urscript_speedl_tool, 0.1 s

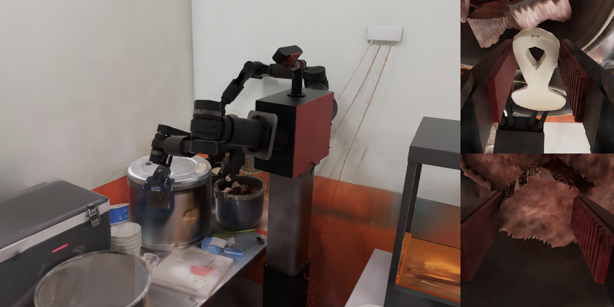R -60 907 2081, 9 99 -12, 94 -5 33, 49. L -18 816 1866, -15 74 66, -93 12 -35, 32. Camera 1045, 0 34 94, 100 0 0

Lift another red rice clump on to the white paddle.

speedl(in_tool([0.008, -0.001, -0.062, 0.00, 0.00, 0.00]), a=5) # right
rq_move(109) # right
speedl(in_tool([0.000, 0.000, 0.000, 0.00, 0.00, 0.00]), a=5) # left
rq_move(255) # left
